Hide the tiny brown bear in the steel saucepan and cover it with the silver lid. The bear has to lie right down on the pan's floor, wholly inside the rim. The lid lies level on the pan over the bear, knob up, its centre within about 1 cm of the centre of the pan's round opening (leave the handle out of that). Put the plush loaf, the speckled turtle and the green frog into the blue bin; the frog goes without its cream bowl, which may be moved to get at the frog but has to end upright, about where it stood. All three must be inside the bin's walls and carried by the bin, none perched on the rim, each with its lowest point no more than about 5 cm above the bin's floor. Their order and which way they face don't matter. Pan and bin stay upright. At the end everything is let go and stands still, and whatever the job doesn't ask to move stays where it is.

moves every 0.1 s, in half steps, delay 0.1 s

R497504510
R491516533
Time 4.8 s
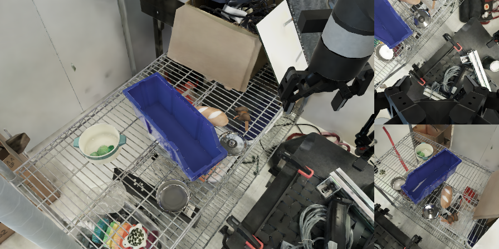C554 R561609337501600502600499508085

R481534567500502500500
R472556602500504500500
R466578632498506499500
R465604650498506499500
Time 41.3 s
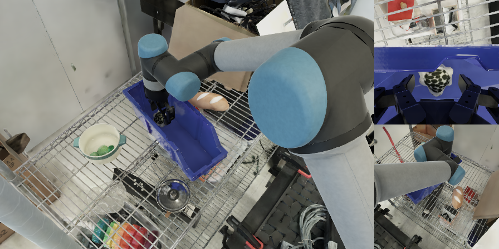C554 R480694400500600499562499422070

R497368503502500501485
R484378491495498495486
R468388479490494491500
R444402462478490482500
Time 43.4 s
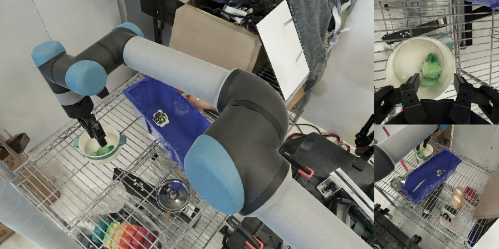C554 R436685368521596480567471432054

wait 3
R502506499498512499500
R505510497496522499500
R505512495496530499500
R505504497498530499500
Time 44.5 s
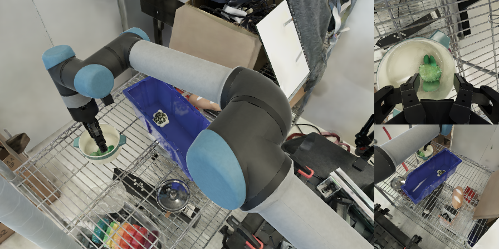C554 R437690367517595474552468421054

R501530502
R501532502
R500500500
R500500500
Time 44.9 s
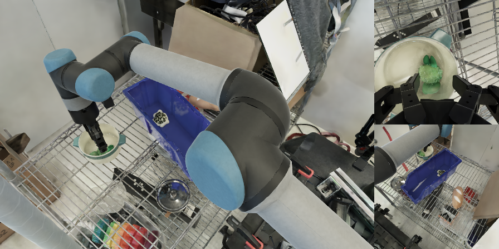C554 R437693367517595474552469421054

R501478498
R500494500
R500492500
R500494500
R500492500
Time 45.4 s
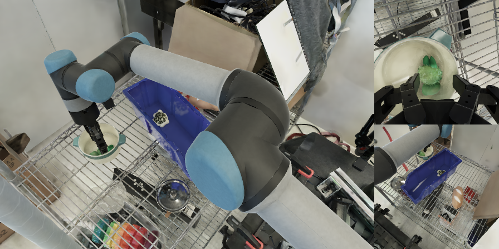C554 R437693366517595473552468421055

R498494501
R499494502
hold
hold
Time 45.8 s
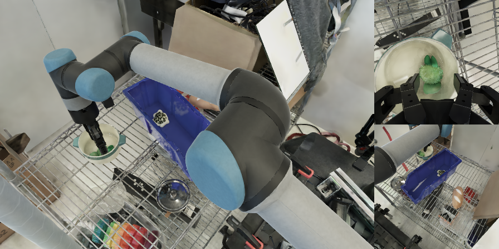C554 R437692367517595474552469421055

hold
hold
R499500502500500500491
R499500504500500500491
R498502506500500500492
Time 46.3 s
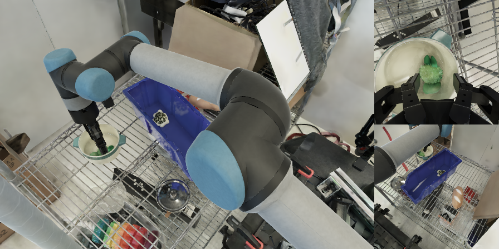C554 R437691367517595474552469421045

R500504506
R500506506
R502506507
R503510505
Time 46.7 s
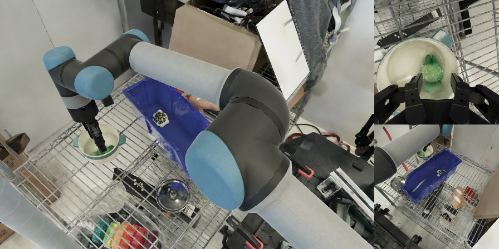C554 R436691368517595474552469421045

R503512503
R501512502
R502510501
R502510501
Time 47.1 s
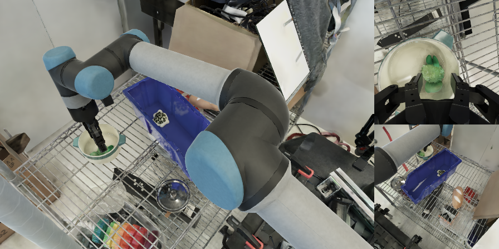C554 R436691368517595474552469421045

R504510501
R501506502
R501504502
hold
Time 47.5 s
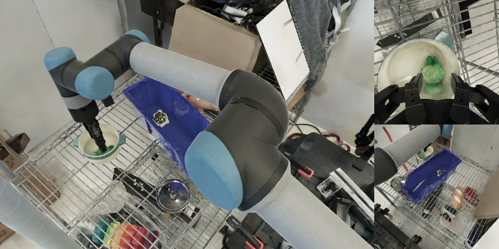C554 R436692368517595474552469421045

R502504501
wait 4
R501512498
R501524498
R501524498
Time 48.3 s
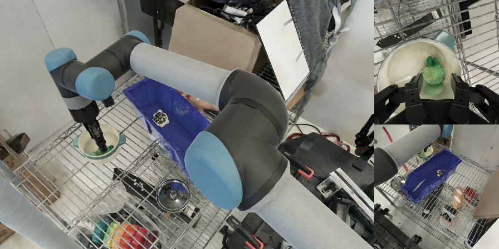C554 R436694368517595474552469421045

R501524498
R501524496
R501526496
R501520498
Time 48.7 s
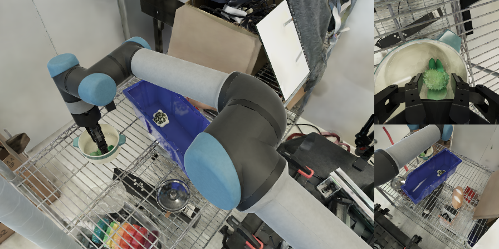C554 R437698368517595474552469421045

R501510498500500500471
R501504498500500500471
R501500498500500500474
R498496499502500501486
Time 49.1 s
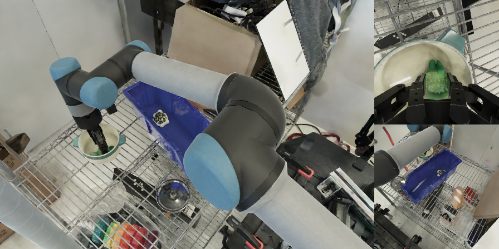C554 R437700368517595473552468421031

R498496499502500501486
R498496499500500500486
R498482499
R498470499
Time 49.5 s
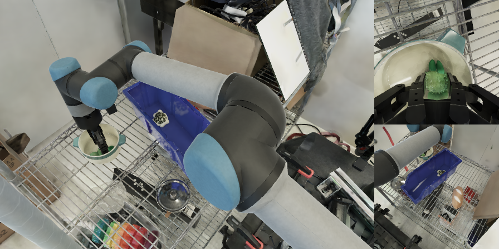C554 R437699368517595474552469421031

R504432501503498503490
R507398504507498504490
R529380514519494514490
R547386523528490520490
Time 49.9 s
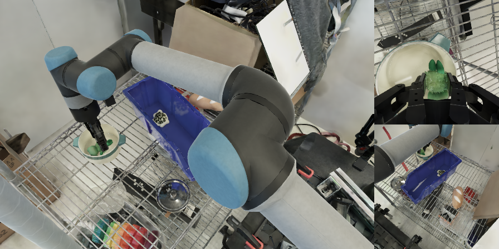C554 R438688368516596476553471420031

R565390528536486527490
R562388530536486527490
R540428519524492519490
R516464511510498509490
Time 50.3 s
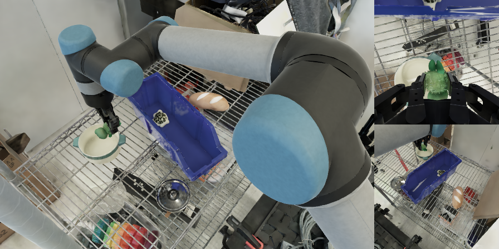C554 R449670372503600497562496422031

R499492504
R501496502
hold
R499496502
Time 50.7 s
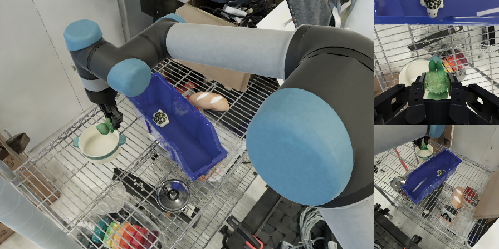C554 R449668373501600499562499422031

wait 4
R522490512
R578470540
R649450570
R697440577
R695446562502500501490
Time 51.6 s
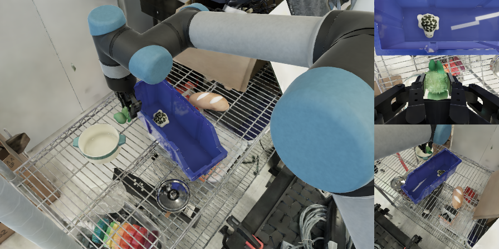C554 R466662381501600499562499422031

R642464535
R569484515
R516498502
hold
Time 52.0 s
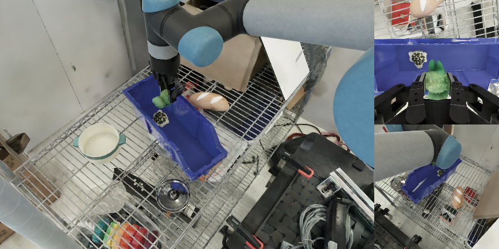C554 R489656387500600500562500421031

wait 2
R498526501
R494584507
R494656507
R498702501
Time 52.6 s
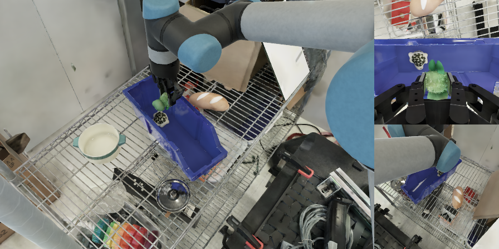C554 R488663388500600500562500421031

R505698491
R507646489
R507576491
R504526495
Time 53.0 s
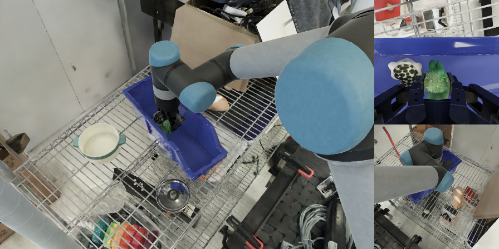C554 R488693388500600500562500421031

R502508494
R502508494
R503508497
R503508497
R501506498
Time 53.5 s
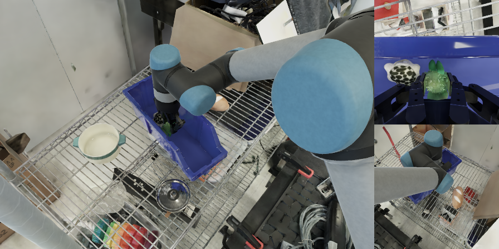C554 R489694387500600500562500422031

R501504498
hold
hold
hold
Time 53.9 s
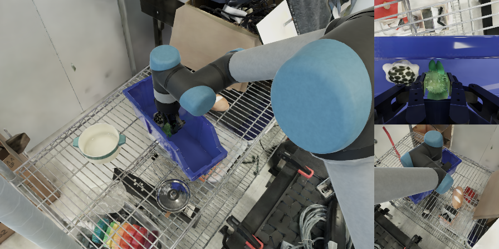C554 R489695387500600500562500422031

R500500500500500500525
R500500500500500500525
R500500500500500500525
R500500500500500500514
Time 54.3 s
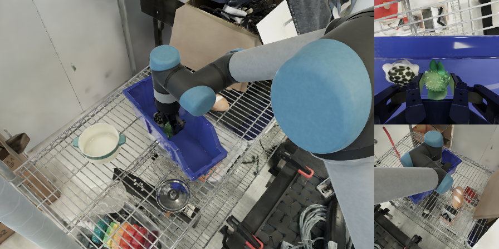C554 R489695387500600500562500422048

R500486500
R500472500
R500436500
R498406501
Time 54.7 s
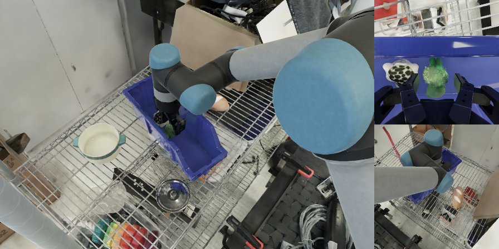C554 R489693387501600499562499422056

R497382503501500502528
R497380503501500502528
R507390519501506496526
R517400536499514489513
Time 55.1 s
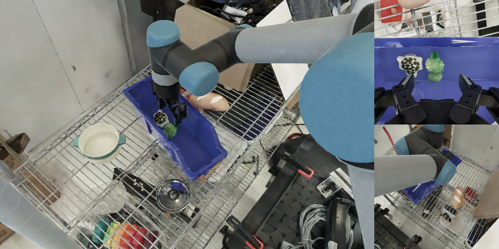C554 R489675387501600499562498421077

R532412558499526481500
R541418569498534477500
R547424577497538474500
R547430577495536474500
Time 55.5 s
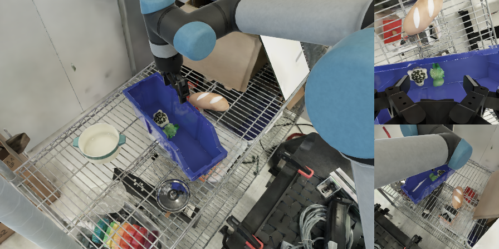C554 R496659398515599495545489411084

R529454552496522484500
R512480524500510494500
hold
hold
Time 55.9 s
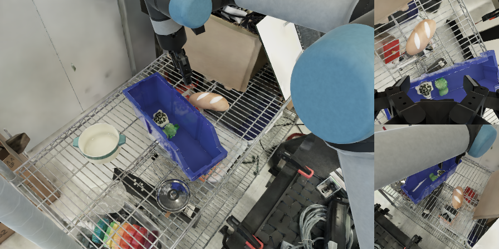C554 R500653404521597492535484408084

R501496502
R501496502
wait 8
R500508506499504498500
R506530522496516491500
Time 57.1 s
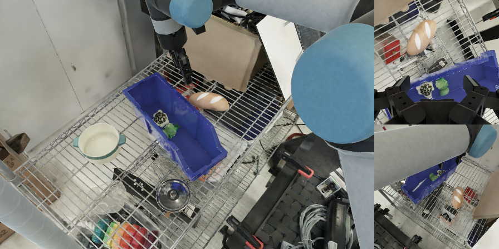C554 R500653404521597492535485408084

R514560545491532479500
R525592561490546468500
R534612565490552462500
R542622559491552458500
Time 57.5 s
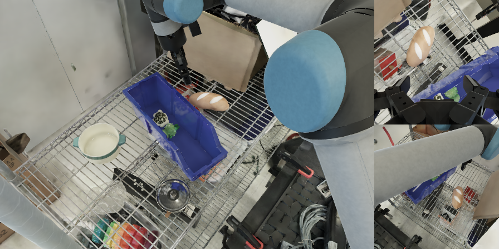C554 R503666414533592480508476403084

R545616548492546461500
R540598534493536465500
R528568518496524476500
R514538508497512489500
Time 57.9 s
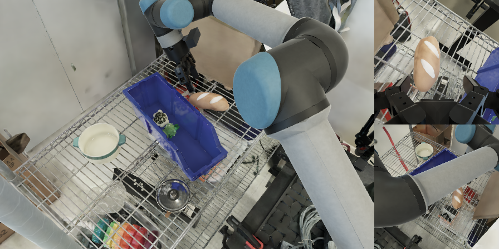C554 R510681420545584468481474405084

R506518500
R502510499
R501508498
R500506500
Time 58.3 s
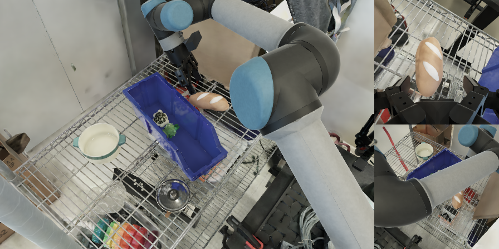C554 R511684421546582466477474406084

R501508498
R501506498
R501504498
hold
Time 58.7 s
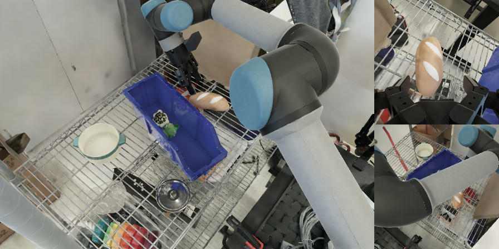C554 R511684421546582466477474406084

hold
R502514501
R502526501
R504534499
R504534499
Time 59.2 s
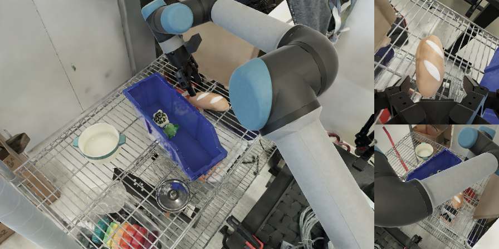C554 R511688421546582466477474406084

R504528499
R504528499
R504530499
R506536500
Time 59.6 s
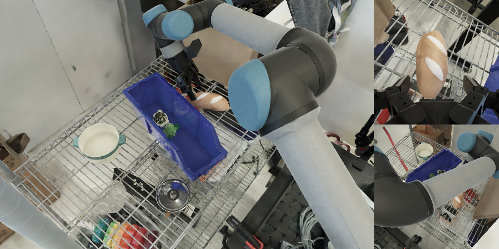C554 R512692421546582466477474406084

R506536500
R506530500
R504520499
R502514501
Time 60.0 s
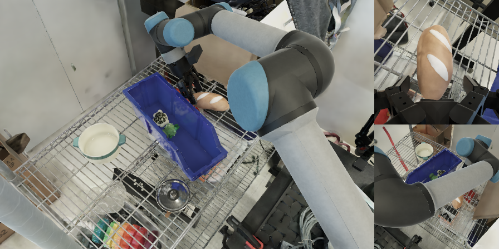C554 R512697421546582466477474406084

R502514501
R502518501
R502512501500502500460
R502506501500502500460
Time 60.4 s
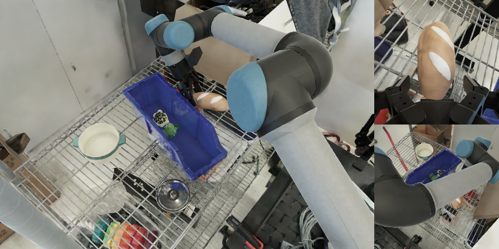C554 R512699421546582466477474406083

R502502501500502500460
R500502500500500500460
R500502500500500500475
R500500500500500500480
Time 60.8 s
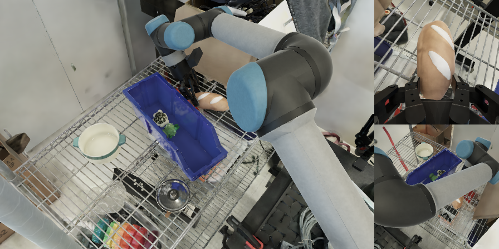C554 R512700421546582465476474407045

R500500500500500500480
R500500500500500500480
R500486500
R500472500
R500428500
R499390502
R499408504
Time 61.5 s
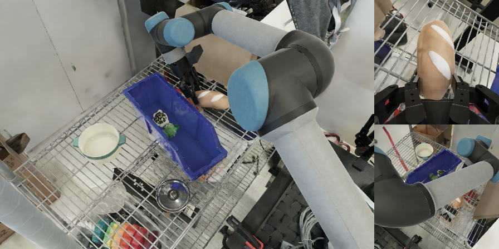C554 R513694420546581465476473407045

R499452504
R497486503
R497488503
R497486503
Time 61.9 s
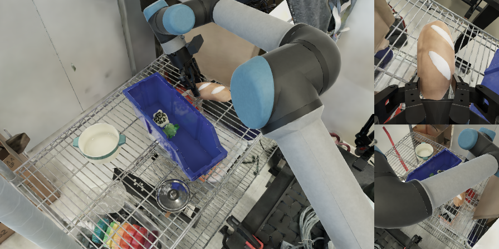C554 R513687420546581465476473407045

R499490502
R499492502
R499494502
R500496500
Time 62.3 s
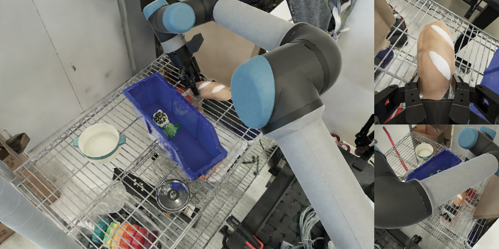C554 R512685421546582465476474407045

R500498500
hold
hold
hold
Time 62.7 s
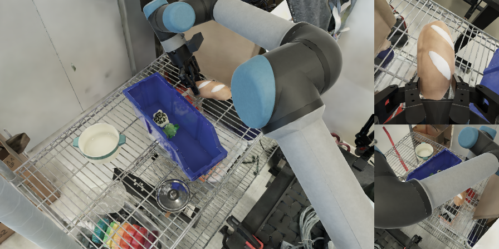C554 R512685421546582465476474407045

hold
R499496498502500501490
R491486495508504502490
R482470491515510504490
R469452483525516509490
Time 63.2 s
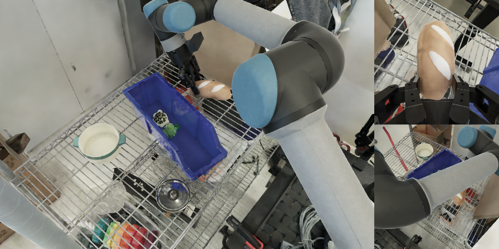C554 R512684420545583467475476406045

R464436472532520513490
R459424460536524518490
R460414450538526521490
R461408439539530525490
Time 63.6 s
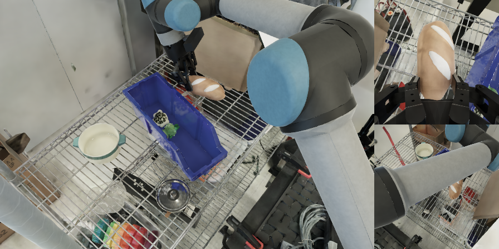C554 R506673415534592479464492407045

R464404426540532528490
R472404413539534531490
R479404403539532533490
R489410397534532536490
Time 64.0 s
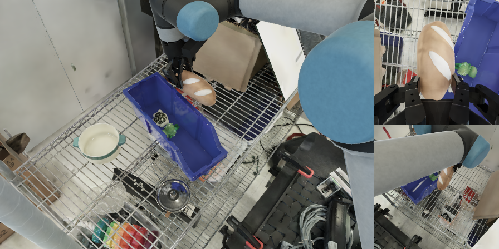C554 R500656402514599498446506416045

R494418393531530538490
R503428393525528536490
R508438396521524535490
R511448406518520532490
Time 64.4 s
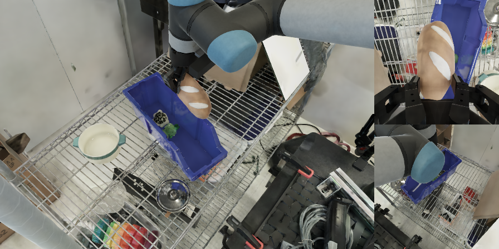C554 R500641384493598516430507429045

R512462420513516527490
R509472438511512520490
R504484462505508512490
R501494482502504507490
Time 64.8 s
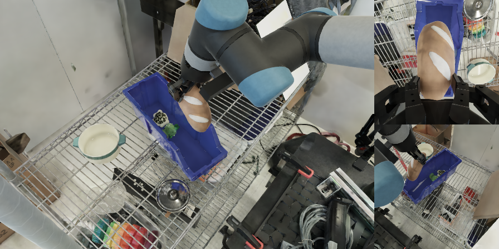C554 R502634370480595526422501437045

R500500494
R499502496
hold
hold
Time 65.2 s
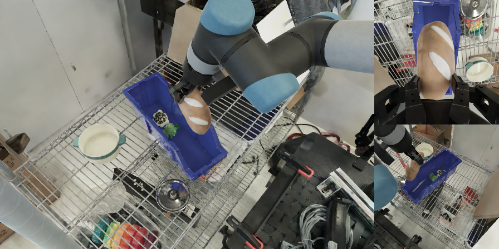C554 R502634369479594527422500438045

hold
R496520501
R491572510
R488640513
R493690509
R503702497
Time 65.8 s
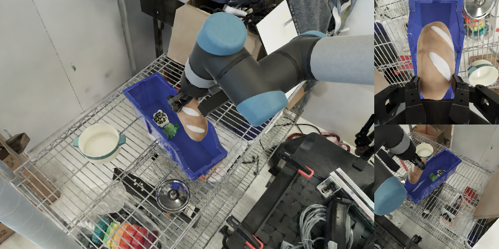C554 R501649371478594527422500438045

R512676487
R512622485
R509560490
R503520497
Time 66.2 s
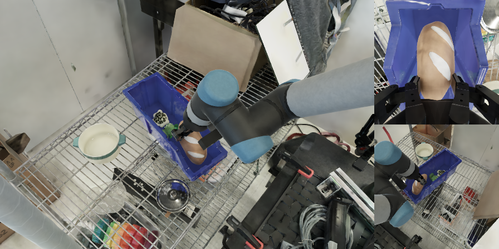C554 R502676369478594527422500438045

R500506500
R500506500
R500506500
R500506500
R500504500
hold
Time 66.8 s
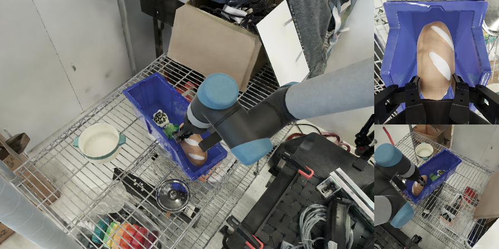C554 R502677369479594527422500438045

hold
R500500500500500500515
R500500500500500500515
R500500500500500500515
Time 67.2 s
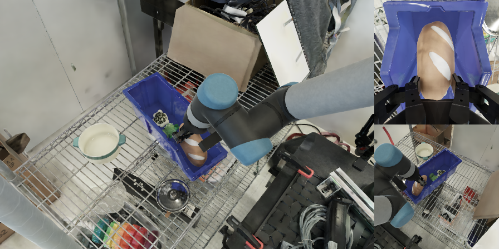C554 R502677369479594527422500438049

R500500500500500500507
R500486500
R500472500
R500428500
